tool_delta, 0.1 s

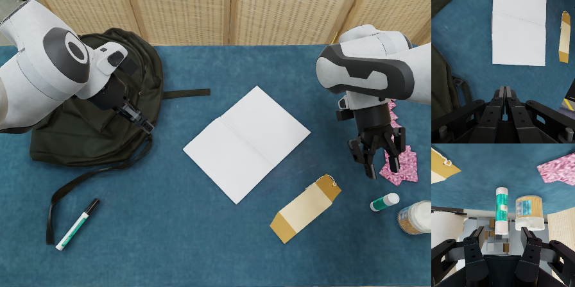R 401 729 239, 25 46 -85, 96 0 28, 51. L -161 677 328, 49 85 -20, 60 -50 -62, 1. Camera 834, 0 92 39, 100 0 0

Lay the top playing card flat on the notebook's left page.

R502519454497512490501 L500500500500500500499
